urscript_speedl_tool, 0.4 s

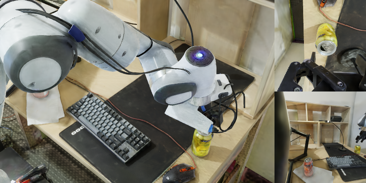R 209 828 731, 16 96 21, -81 1 59, 89. Camera 995, 0 69 73, 100 0 0

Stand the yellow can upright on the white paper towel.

speedl(in_tool([-0.002, -0.020, 0.002, 0.00, 0.00, 0.01]), a=5)
rq_move(0)
